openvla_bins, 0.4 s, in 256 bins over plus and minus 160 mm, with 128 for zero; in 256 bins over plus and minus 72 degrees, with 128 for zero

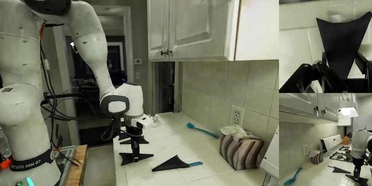R -20 295 649, 3 97 23, -13 -22 97, 55. Camera 462, -4 -97 -23

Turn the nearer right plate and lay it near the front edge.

128 130 129 128 129 128 41
